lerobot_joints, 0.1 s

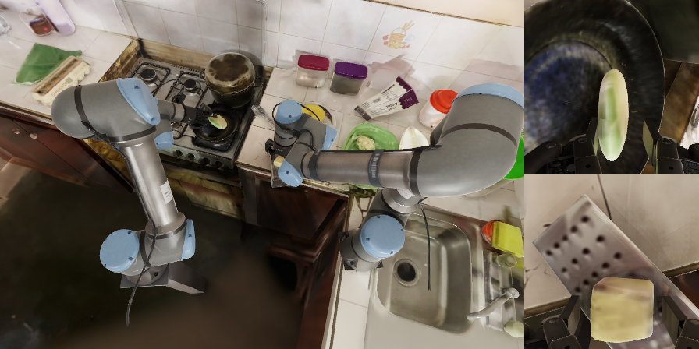R joints -35 -91 -128 -50 90 91, 343 -121 228, 0 1 -100, -60 -80 -1, 71. L joints -80 -128 -116 -11 44 -23, 631 171 157, 32 -67 -67, 29 -60 74, 41. Camera -186 -11 1160, 46 -3 -89, -6 -100 1
{"right_j1.pos": -35.0, "right_j2.pos": -91.4, "right_j3.pos": -128.3, "right_j4.pos": -50.0, "right_j5.pos": 90.1, "right_j6.pos": 91.0, "right_grip.pos": 82, "left_j1.pos": -79.9, "left_j2.pos": -127.6, "left_j3.pos": -115.5, "left_j4.pos": -10.9, "left_j5.pos": 44.2, "left_j6.pos": -22.9, "left_grip.pos": 47}

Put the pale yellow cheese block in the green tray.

{"right_j1.pos": -35.1, "right_j2.pos": -91.5, "right_j3.pos": -128.4, "right_j4.pos": -49.9, "right_j5.pos": 90.1, "right_j6.pos": 90.9, "right_grip.pos": 81, "left_j1.pos": -76.6, "left_j2.pos": -121.1, "left_j3.pos": -118.0, "left_j4.pos": -18.0, "left_j5.pos": 43.4, "left_j6.pos": -18.3, "left_grip.pos": 47}
